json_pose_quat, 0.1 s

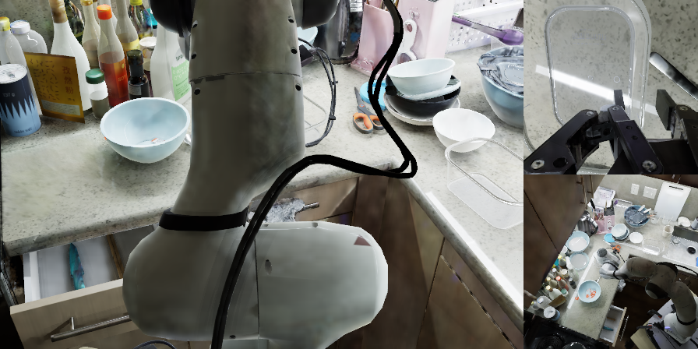R 696 116 58, 12 -11 -99, -71 68 -16, 36. Camera -387 -75 784, 76 14 -63, 18 -98 0
{"arm": {"position": [0.696, 0.116, 0.058], "rotation": [0.034, -0.392, 0.916, -0.075], "gripper": 0.036}}

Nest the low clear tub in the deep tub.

{"arm": {"rotation": [0.034, -0.391, 0.917, -0.075], "gripper": 0.000}}
